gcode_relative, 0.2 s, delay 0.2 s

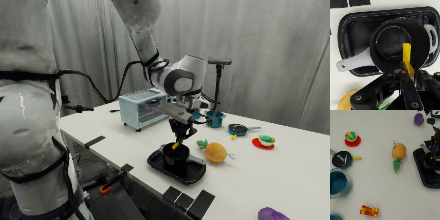R 448 51 124, -6 13 -99, -14 98 14, 10. Camera 29 -383 494, 58 73 -36, 78 -62 -1

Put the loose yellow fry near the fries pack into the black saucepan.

G91 G1 X1.3 Y0.3 Z0.8 A-0.1 B0.0 C-0.1 S0.0
